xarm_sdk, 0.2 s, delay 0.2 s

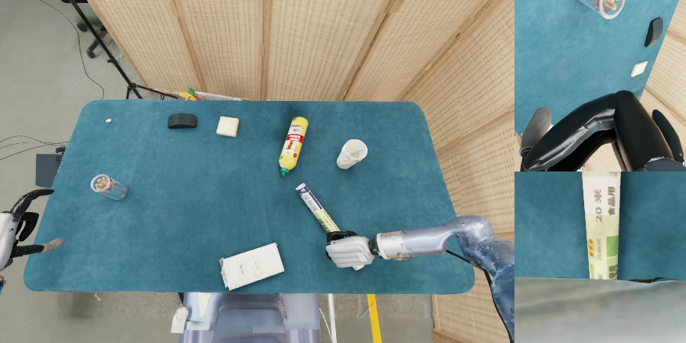R 331 -261 66, 31 -26 -91, -50 77 -39, 53, tips -24 93 115, -40 136 132, -35 80 77, -48 80 63, -63 76 56. L 334 434 262, 49 -51 -71, 83 3 55, 102, tips 19 71 130, 30 163 131, 34 76 83, 44 79 65, 61 78 58. Camera 265 -16 754, 37 1 -93, 4 -100 0
right.set_servo_cartesian([330.5, -260.6, 65.9, -156.9, 6.3, -144.3])
right.set_gripper_position(430)
right.move_thumb(-24.5, 93.1, 115.4)
right.move_index(-39.7, 136.1, 131.5)
right.move_middle(-35.2, 80.1, 77.1)
right.move_ring(-47.7, 80.3, 63.0)
right.move_little(-63.3, 76.3, 56.2)
left.set_servo_cartesian([334.3, 434.0, 261.9, 142.0, 26.0, 73.4])
left.set_gripper_position(850)
left.move_thumb(18.7, 71.0, 129.8)
left.move_index(30.2, 162.6, 130.6)
left.move_middle(34.2, 76.3, 82.8)
left.move_ring(43.9, 79.3, 65.4)
left.move_little(60.8, 77.7, 58.3)

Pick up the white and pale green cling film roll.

right.set_servo_cartesian([328.7, -258.4, 61.9, -155.7, 5.5, -142.7])
right.set_gripper_position(412)
right.move_thumb(-24.7, 92.5, 116.0)
right.move_index(-39.7, 137.0, 131.6)
